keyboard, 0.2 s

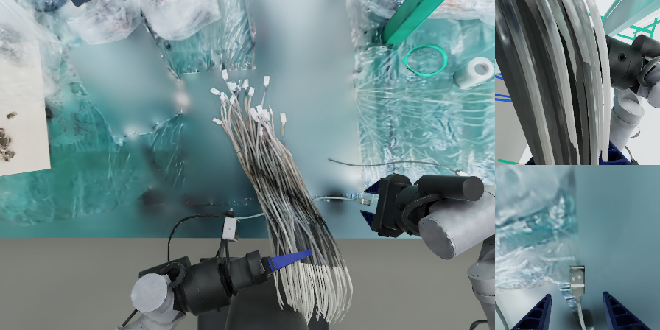R 243 826 -45, -17 99 4, -20 0 -98, 42. L 92 696 -133, 93 3 36, -7 -96 28, 27. Camera 851, -2 100 4, 100 2 0

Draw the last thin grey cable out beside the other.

R> f4 s1 e1 L> x27
